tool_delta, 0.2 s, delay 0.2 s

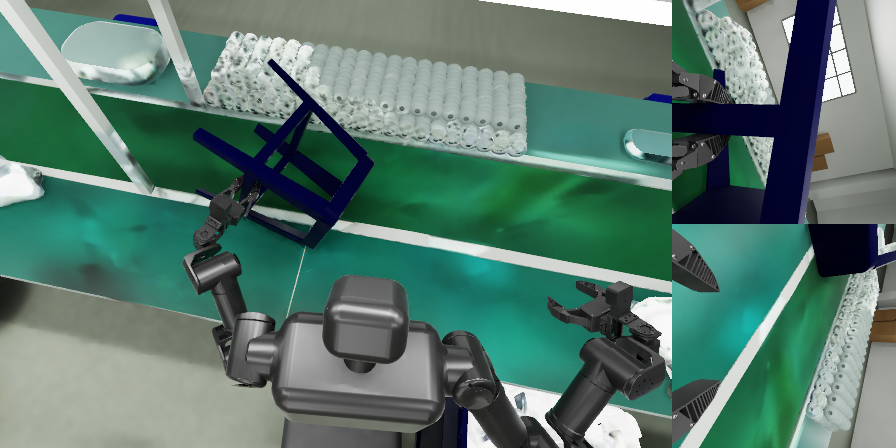R 627 1019 346, -33 59 73, 90 -2 43, 94. L -236 973 661, 45 10 89, 84 29 -46, 28. Camera 1244, 1 88 47, 100 -2 0

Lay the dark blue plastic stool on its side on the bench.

L440482489498502481472
